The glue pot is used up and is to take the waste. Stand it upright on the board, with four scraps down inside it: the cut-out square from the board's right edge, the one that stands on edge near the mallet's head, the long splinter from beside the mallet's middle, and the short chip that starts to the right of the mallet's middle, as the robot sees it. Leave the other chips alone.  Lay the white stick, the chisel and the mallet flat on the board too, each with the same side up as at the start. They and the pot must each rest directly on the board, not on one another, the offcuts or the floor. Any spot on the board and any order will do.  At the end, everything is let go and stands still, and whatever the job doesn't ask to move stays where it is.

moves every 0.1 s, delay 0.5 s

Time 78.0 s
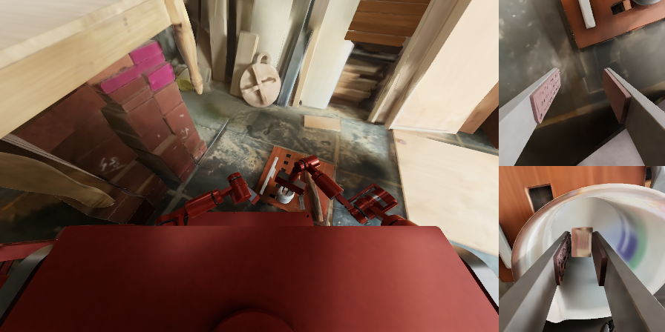C558 R557713332500600500584500445021e594620279 L498689320515598516573500431045e432621270 E500558

hold
R500495500500500500514
R500491500500500500509
R499495500
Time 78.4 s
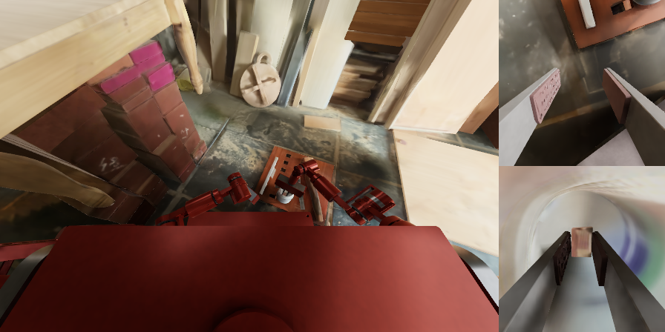C558 R558717331501600500584499446021e593620278 L498689320515598516573500431045e432621270 E500558

hold
hold
hold
R499492501e501499501
R497475502e506498503
